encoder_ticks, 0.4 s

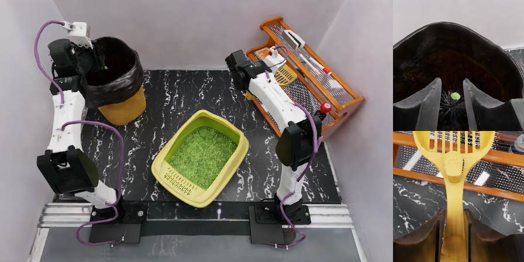R joints 25 109 107 -66 52 68, 432 -235 237, 54 -63 -55, -79 -61 -7, 24. L joints 12 88 89 -14 18 5, 477 362 359, 97 -10 -21, -10 -100 -1, 29. Camera -185 3 956, 50 1 -86, 1 -100 -1
2334,3287,3264,1296,2641,2822,24,2188,3054,3060,1894,2248,2107,29

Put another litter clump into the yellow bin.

2229,3271,3116,1558,2685,2623,0,2151,3006,3027,1892,2220,2096,31
